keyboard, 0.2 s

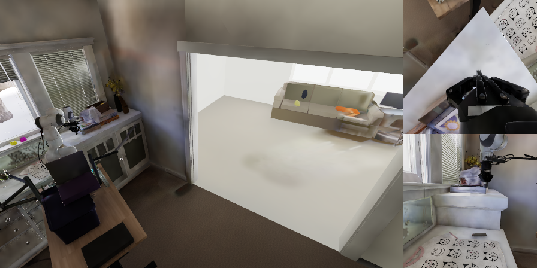R -1522 1204 1973, 2 100 -2, -97 1 -25, 1. Camera 1477, 0 52 85, 100 0 0

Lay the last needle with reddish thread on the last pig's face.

> a38 s42 x1
